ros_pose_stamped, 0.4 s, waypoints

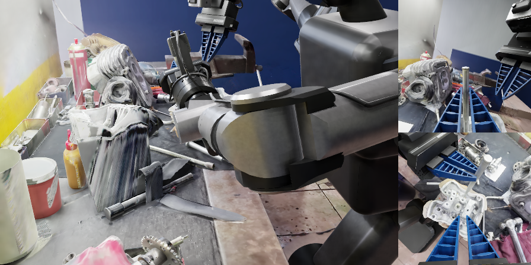R 281 -278 199, 32 31 -90, 69 -72 0, 11. L 359 -232 194, 17 -97 18, -95 -12 27, 12. Camera 401 735 432, -9 -91 -40, -100 10 0
right_pose: {position: {x: 0.2807, y: -0.2777, z: 0.1987}, orientation: {x: -0.904, y: -0.363, z: -0.209, w: 0.086}}
right_gripper: {position: 0.0114}
left_pose: {position: {x: 0.3595, y: -0.2315, z: 0.1944}, orientation: {x: 0.543, y: -0.337, z: 0.514, w: 0.572}}
left_gripper: {position: 0.0122}

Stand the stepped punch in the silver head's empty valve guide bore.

right_pose: {position: {x: 0.2807, y: -0.2776, z: 0.1988}, orientation: {x: -0.904, y: -0.363, z: -0.209, w: 0.086}}
right_gripper: {position: 0.0100}
left_pose: {position: {x: 0.3558, y: -0.2341, z: 0.1887}, orientation: {x: 0.543, y: -0.337, z: 0.514, w: 0.572}}
left_gripper: {position: 0.0000}
